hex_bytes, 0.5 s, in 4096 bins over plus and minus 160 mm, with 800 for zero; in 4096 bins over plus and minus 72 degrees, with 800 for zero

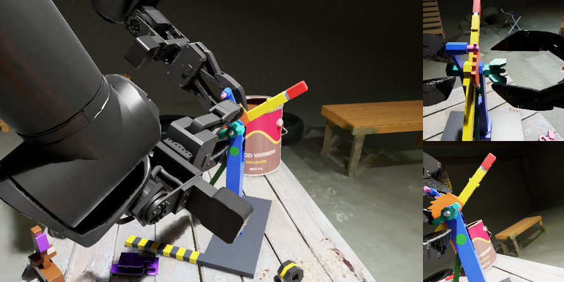R 39 207 511, 52 8 85, -33 94 11, 59. L 55 207 583, 70 64 -31, -61 77 20, 20. Camera 467, 0 41 91, 100 0 0

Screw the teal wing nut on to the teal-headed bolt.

7FB8067FB88B80A5E85B3800800800800800800FFF
